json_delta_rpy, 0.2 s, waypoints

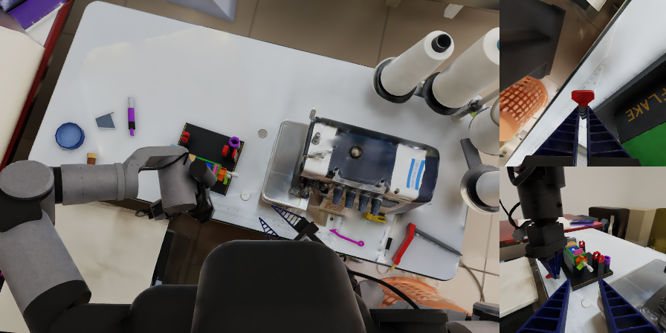R 217 -44 154, 71 70 -8, 70 -71 0, 40. L 256 111 53, -8 -7 -99, 93 37 -10, 11. Camera 145 -1 1159, 18 0 -98, 0 -100 0

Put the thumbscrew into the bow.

{"right": {"position": {"x": -3.1, "y": 0.6, "z": 1.9}, "rotation": {"roll": 3.2, "pitch": -2.2, "yaw": 0.9}, "grip": 0.39}, "left": {"position": {"x": 1.4, "y": -10.2, "z": 11.1}, "rotation": {"roll": -2.5, "pitch": 0.4, "yaw": -3.5}, "grip": 0.00}}
